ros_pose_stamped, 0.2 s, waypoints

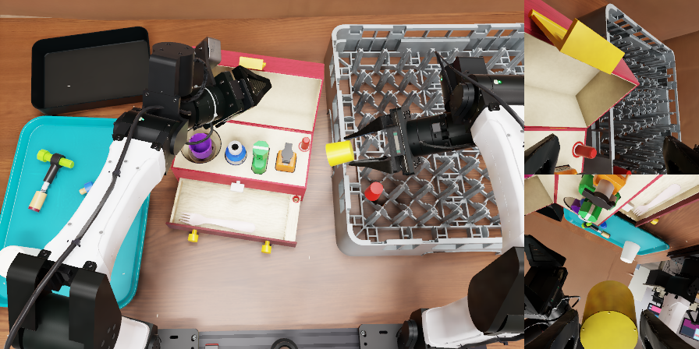R 301 -123 253, 3 86 -51, -90 -19 -38, 34. L 418 40 239, 49 -71 -50, -5 -60 80, 62. Camera 32 36 907, 33 -1 -94, -2 -100 1
right_pose: {position: {x: 0.3007, y: -0.1231, z: 0.2528}, orientation: {x: -0.730, y: 0.473, z: 0.252, w: 0.423}}
right_gripper: {position: 0.0344}
left_pose: {position: {x: 0.4185, y: 0.0404, z: 0.2391}, orientation: {x: 0.862, y: 0.091, z: 0.238, w: 0.438}}
left_gripper: {position: 0.0621}

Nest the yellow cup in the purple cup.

right_pose: {position: {x: 0.2915, y: -0.0879, z: 0.2978}, orientation: {x: -0.563, y: 0.540, z: 0.429, w: 0.456}}
right_gripper: {position: 0.0301}
left_pose: {position: {x: 0.3480, y: 0.0221, z: 0.2791}, orientation: {x: 0.772, y: 0.091, z: 0.114, w: 0.619}}
left_gripper: {position: 0.0632}
